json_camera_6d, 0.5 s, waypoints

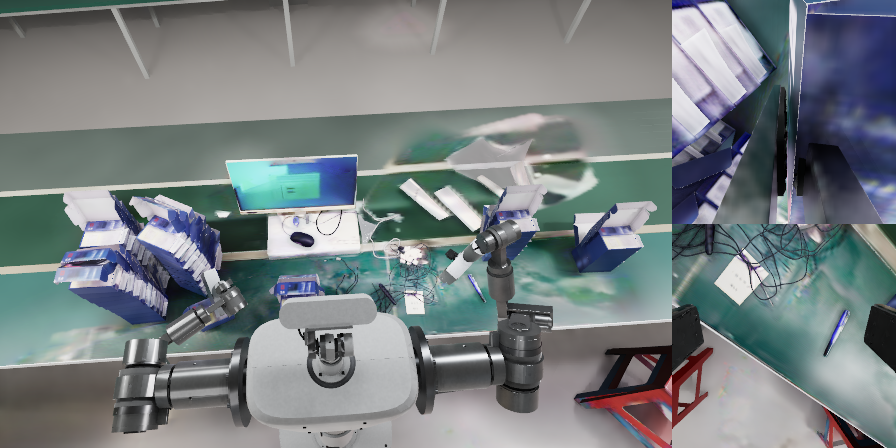R 401 157 1361, 0 34 94, 72 -65 24, 94. L -485 284 1540, -41 27 87, 40 91 -10, 2. Camera 1556, -1 -53 -85
{"right": {"position": [0.401, 0.157, 1.361], "rotation": [-0.691, -0.680, 0.244, 0.723, -0.648, 0.239], "gripper": 0.094}, "left": {"position": [-0.485, 0.284, 1.540], "rotation": [0.823, -0.306, 0.478, 0.397, 0.912, -0.099], "gripper": 0.002}}

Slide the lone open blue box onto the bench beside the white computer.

{"right": {"position": [0.401, 0.157, 1.361], "rotation": [-0.692, -0.680, 0.243, 0.722, -0.649, 0.239], "gripper": 0.093}, "left": {"position": [-0.333, 0.170, 1.608], "rotation": [0.949, -0.003, 0.316, 0.165, 0.857, -0.489], "gripper": 0.000}}
